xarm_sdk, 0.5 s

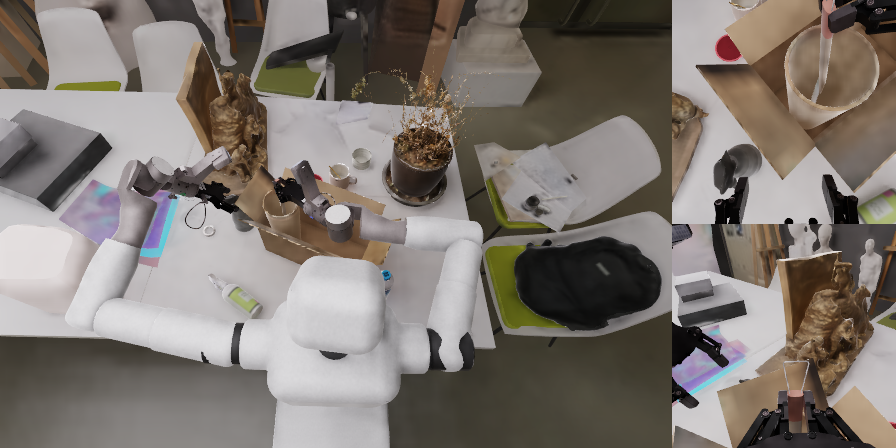R 480 180 363, 65 73 -23, 73 -68 -8, 14. L 445 330 316, 28 -48 -83, -86 -50 -1, 69. Camera -140 2 1215, 49 0 -87, 3 -100 1
right.set_servo_cartesian([479.8, 179.8, 362.9, -161.0, -76.0, 28.7])
right.set_gripper_position(168)
left.set_servo_cartesian([444.8, 329.9, 316.2, -179.6, -33.9, -60.1])
left.set_gripper_position(841)

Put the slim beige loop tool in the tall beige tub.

right.set_servo_cartesian([476.1, 193.5, 328.4, -174.7, -72.4, 43.3])
right.set_gripper_position(0)
left.set_servo_cartesian([444.8, 329.8, 316.1, -179.7, -33.8, -60.1])
left.set_gripper_position(850)
